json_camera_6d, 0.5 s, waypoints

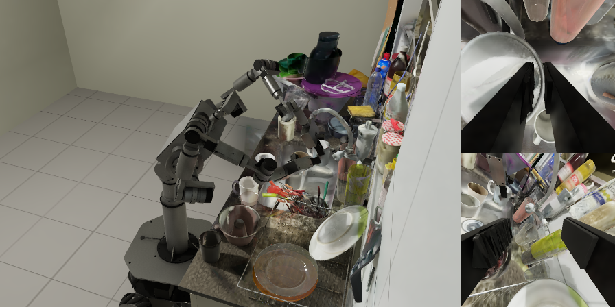R 322 42 1663, 73 -15 66, 58 -37 -73, 65. L 450 -10 2049, 52 75 40, -27 59 -76, 10. Base. Head -2 42. Camera 1236, 0 -83 -56
{"right": {"position": [0.322, 0.042, 1.663], "rotation": [-0.355, -0.918, 0.180, 0.578, -0.366, -0.729], "gripper": 0.065}, "left": {"position": [0.450, -0.010, 2.049], "rotation": [0.808, -0.292, -0.511, -0.269, 0.589, -0.762], "gripper": 0.010}, "base": [0.000, 0.000, 0.000], "head": [-0.036, 0.734]}

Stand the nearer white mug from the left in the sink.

{"right": {"position": [0.322, 0.041, 1.663], "rotation": [-0.354, -0.918, 0.180, 0.578, -0.366, -0.729], "gripper": 0.064}, "left": {"position": [0.456, 0.071, 2.029], "rotation": [0.817, -0.247, -0.521, -0.301, 0.588, -0.751], "gripper": 0.000}, "base": [0.000, 0.000, 0.004], "head": [-0.035, 0.734]}
